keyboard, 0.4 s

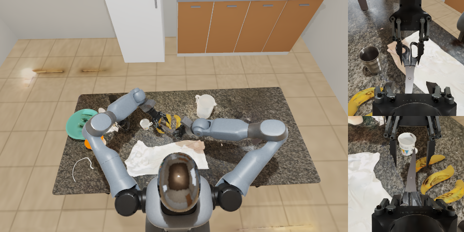R -4 1131 534, -50 82 27, 48 0 87, 40. L -64 1114 570, 56 77 -32, -50 0 -86, 68. Camera 1280, -1 86 51, 100 1 0

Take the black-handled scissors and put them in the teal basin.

R> x40 L> d3 f4 s1 x26
